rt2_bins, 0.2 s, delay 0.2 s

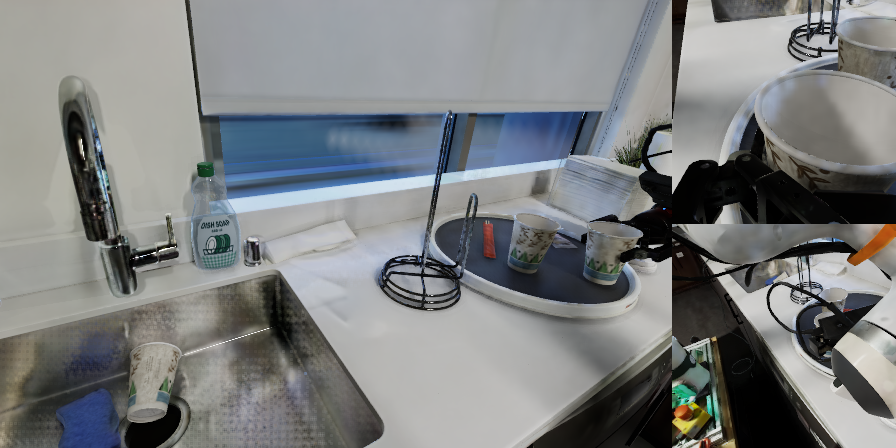R 483 -196 96, 14 93 -33, 99 -16 -3, 78. Camera 146 547 392, 84 -36 -41, -37 -93 5

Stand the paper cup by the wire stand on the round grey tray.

0 127 128 125 128 128 128 0
